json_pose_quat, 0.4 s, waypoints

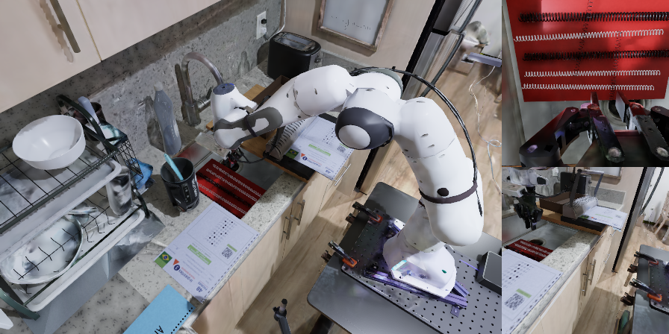R 694 61 152, 0 2 -100, 100 -3 -1, 28. Camera 157 654 1074, 38 -52 -77, -81 -59 0
{"arm": {"position": [0.694, 0.061, 0.152], "rotation": [0.008, -0.716, -0.698, -0.004], "gripper": 0.028}}

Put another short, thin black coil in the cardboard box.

{"arm": {"position": [0.730, 0.078, 0.075], "rotation": [0.003, -0.731, -0.682, 0.000], "gripper": 0.027}}
